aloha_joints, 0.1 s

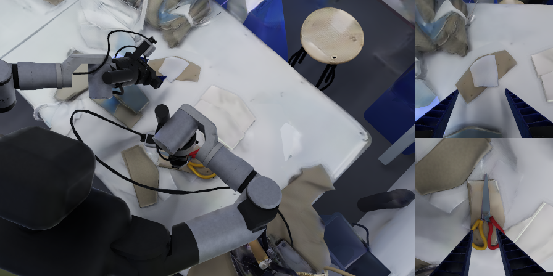R joints -57 -55 56 -118 -69 89 -118, 304 -151 95, -2 10 -99, 99 15 -1, 43. L joints -73 40 -80 -79 41 40 34, 558 46 79, 61 -28 -74, -41 -91 0, 90. Camera 60 -322 1274, 26 9 -96, 34 -94 0
[-1.278, 0.704, -1.390, -1.378, 0.715, 0.703, 0.588, 0.87, -0.993, -0.965, 0.978, -2.058, -1.200, 1.546, -2.054, 0.41]

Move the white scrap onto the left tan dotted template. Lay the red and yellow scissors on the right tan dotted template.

[-1.275, 0.754, -1.382, -1.471, 0.702, 0.734, 0.563, 0.88, -1.010, -0.984, 0.957, -2.084, -1.231, 1.570, -2.044, 0.42]
